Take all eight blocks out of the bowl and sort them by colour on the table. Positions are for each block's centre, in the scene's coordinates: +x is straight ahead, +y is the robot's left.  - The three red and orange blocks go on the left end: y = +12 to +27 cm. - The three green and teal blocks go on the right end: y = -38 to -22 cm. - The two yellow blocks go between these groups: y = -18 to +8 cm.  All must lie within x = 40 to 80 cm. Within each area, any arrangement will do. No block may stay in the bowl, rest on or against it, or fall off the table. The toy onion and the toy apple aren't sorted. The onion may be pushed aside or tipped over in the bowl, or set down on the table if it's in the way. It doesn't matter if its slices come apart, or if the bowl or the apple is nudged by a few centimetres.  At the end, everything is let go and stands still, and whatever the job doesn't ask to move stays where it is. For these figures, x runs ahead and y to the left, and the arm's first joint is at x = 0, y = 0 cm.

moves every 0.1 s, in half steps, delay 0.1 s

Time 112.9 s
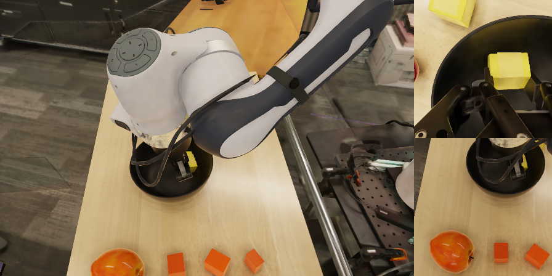C548 R486632348509596525534521408040e587516349

R494406477
R509392469497504500490
R521388462493508499490
R548410458489512500490
R571430458486516500490
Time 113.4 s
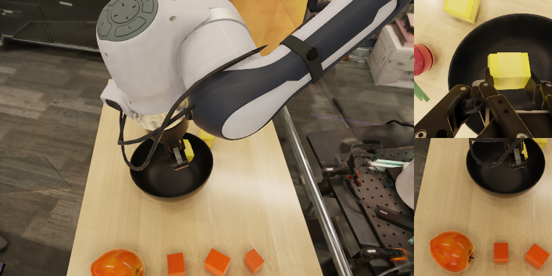C548 R485619346506597525532522408040e592513349

R589454460484518501490
R605470464483520500490
R585480472486514500490
R579488475486514503490
R571496478486512506490
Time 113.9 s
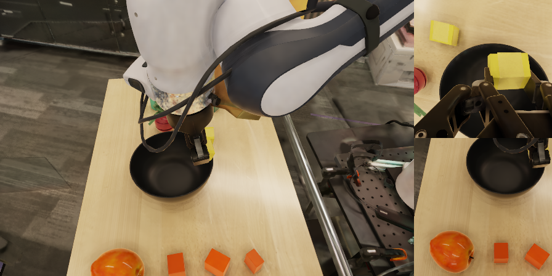C548 R496612341507598518523516404040e603507348

R567502476486512506490
R554500481487510504490
R545502480489508503490
R538506482490508504490
R533508482490508504490
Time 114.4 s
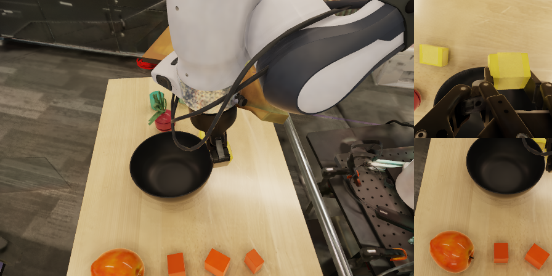C548 R504613340506599513517512402040e610503349

R530510482491508503490
R527508482490508501490
R526506483490506501490
R523504483490506501490
R521502485491506503490
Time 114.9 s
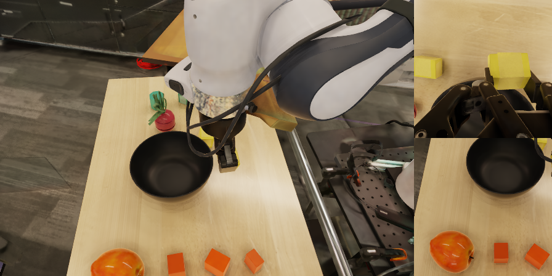C548 R507617339505599511514510401040e613502349

R517498486491504503490
R514494486493504501490
R511492486493502501490
R509490486494502500490
R509490486494502500490
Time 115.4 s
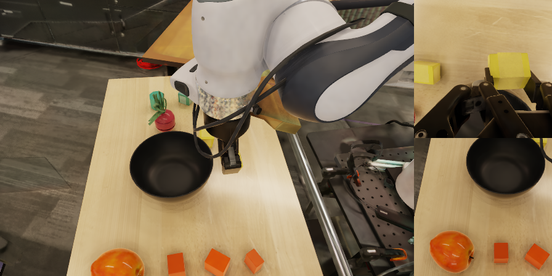C548 R509618339505599510512509401040e614502349

R509492486
R509492489
R507494493
R506496497
hold
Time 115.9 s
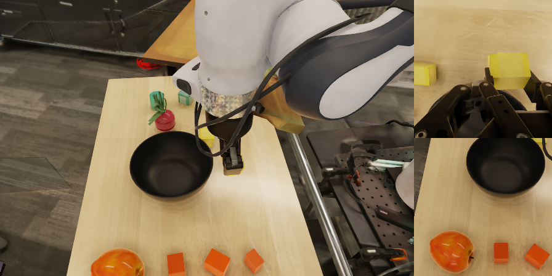C548 R510617337504600507511507401040e615502348

hold
hold
hold
hold
R503526497496502501490
R507552496493508504490
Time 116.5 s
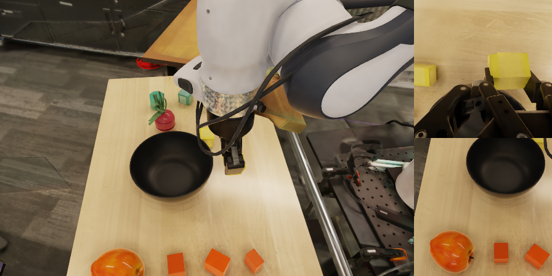C548 R510617337504600507511507401040e615502349

R507574496491512506490
R506586497490514507490
R500580497491514506490
R496568499493512504490
R492552497497508503490
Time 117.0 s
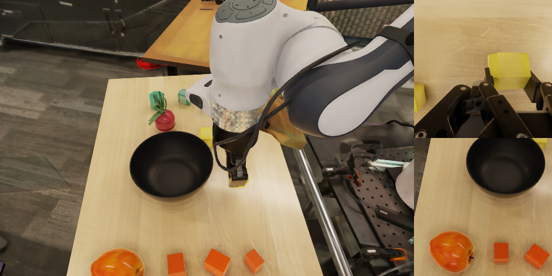C548 R513628337503600501506501400040e614502349

R489540497497506503490
R487530499500506503490
R487526499500506503490
R487518499500506503516
R489514500500506503516
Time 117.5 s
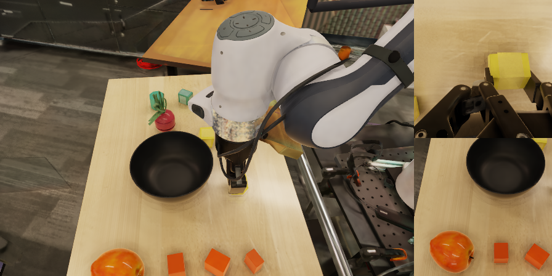C548 R513633336502600500505500400040e611503349

R489510500501506501516
R489510500501506501510
R489484500
R489458500
R490422499501502501524
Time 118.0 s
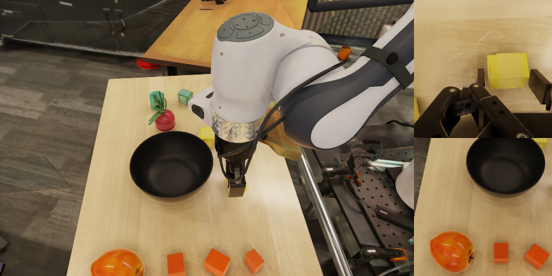C548 R512633336502600500503500400056e611503349

R494388500500500500524
R500366500501500499529
R504356499500500497520
R507368499500500497511
R509382497
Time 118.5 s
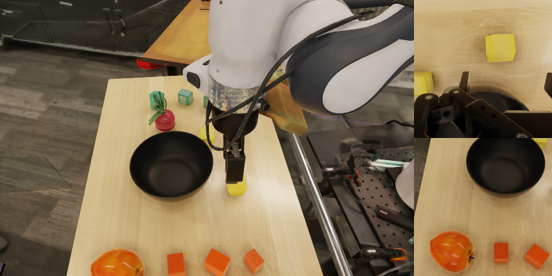C548 R510615337500600500501500400087e619501349

R509422497
R507454499
R506480497
R504492499499496496500
R504492499499496496500
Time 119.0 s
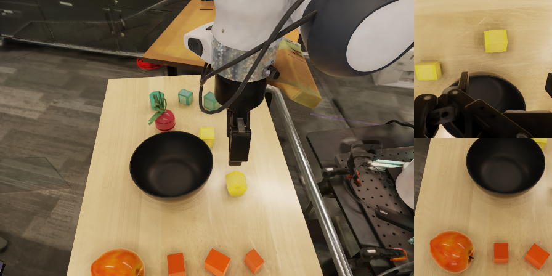C548 R511604337499600500501500400088e625499348

R504492499499496496500
R501492499
R500492497
R497496497
hold
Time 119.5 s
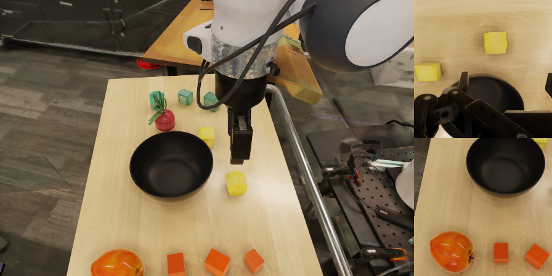C548 R512603337501600500502500400088e625499348

hold
hold
hold
hold
hold
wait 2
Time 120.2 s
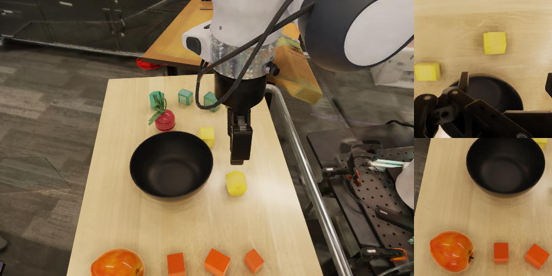C548 R511603336501600500502500400088e624499349

hold
hold
hold
hold
hold
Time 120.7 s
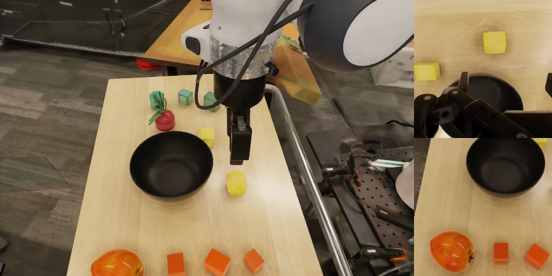C548 R511603336501600500502500400088e624500349

hold
hold
hold
hold
hold
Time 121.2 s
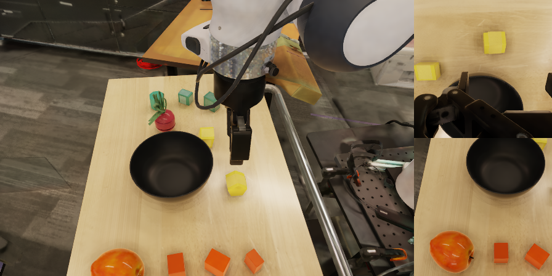C548 R511603336501600500502500400088e624500349

hold
hold
hold
hold
hold
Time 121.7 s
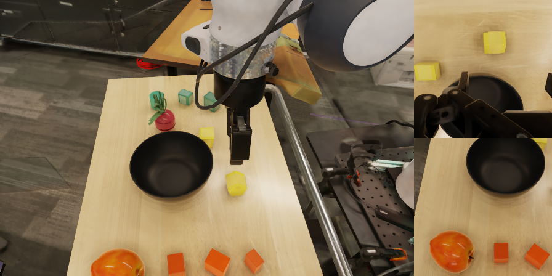C548 R511603336501600500502500400088e624500349

done
